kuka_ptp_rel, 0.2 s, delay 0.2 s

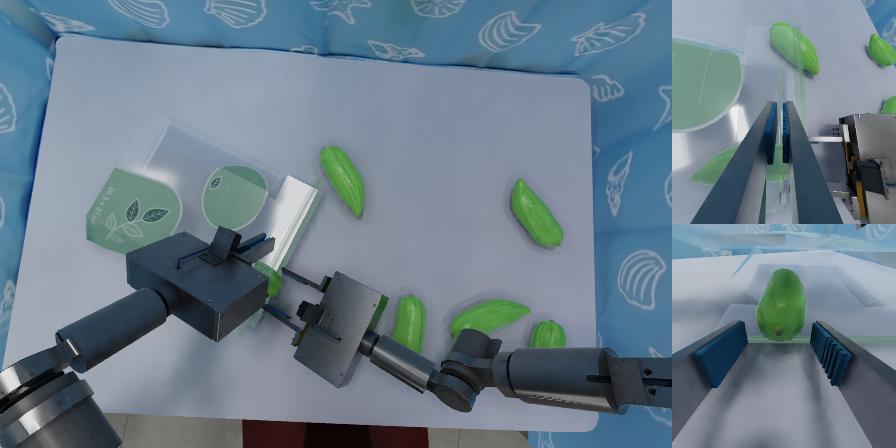R joints -32 94 122 69 -51 -46 -34, 364 83 29, 45 78 -44, 87 -49 1, 58. L joints -109 -87 137 -115 -18 86 -33, 439 98 104, 37 -51 -78, -47 -83 32, 5. Camera 402 12 637, 12 -4 -99, -5 -100 4

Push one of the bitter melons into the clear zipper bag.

R: PTP_REL {A1 -0.27, A2 -0.07, A3 0.02, A4 -0.29, A5 -0.22, A6 -0.13, A7 0.18}
R: GRIP(26.8)
L: GRIP(0.0)
